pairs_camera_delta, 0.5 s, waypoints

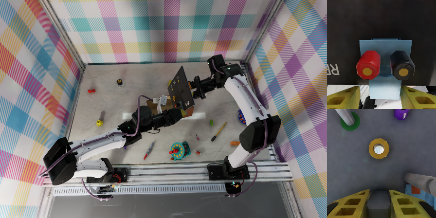R 85 -67 787, -91 31 29, 28 95 -14, 18. L 79 22 772, 93 -25 25, 20 -20 -96, 41. Camera 959, -1 -49 -87

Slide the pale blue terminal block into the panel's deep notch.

R: position x=+0 y=-1 z=+0 rotation rx=+0.3 ry=-0.2 rz=+0.0 grip=-18 | L: position x=-38 y=+13 z=-12 rotation rx=+0.0 ry=+0.8 rz=+0.8 grip=+1
